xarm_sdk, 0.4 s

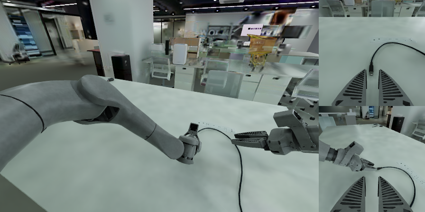R 447 -308 212, 58 58 -57, 71 -71 1, 35. L 599 -175 52, 73 -31 -61, -39 -92 0, 35. Base. Camera 42 25 606, 87 0 -50, 0 -100 1
right.set_servo_cartesian([446.8, -307.7, 212.0, 179.4, -55.2, 45.4])
right.set_gripper_position(250)
left.set_servo_cartesian([598.9, -175.1, 51.5, -179.6, -52.3, -23.5])
left.set_gripper_position(245)
base.move(0.0, 0.0, 0.0)

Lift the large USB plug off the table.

right.set_servo_cartesian([446.8, -307.6, 211.9, 179.2, -55.2, 45.6])
right.set_gripper_position(256)
left.set_servo_cartesian([615.7, -174.9, 38.6, -179.5, -52.0, -24.0])
left.set_gripper_position(254)
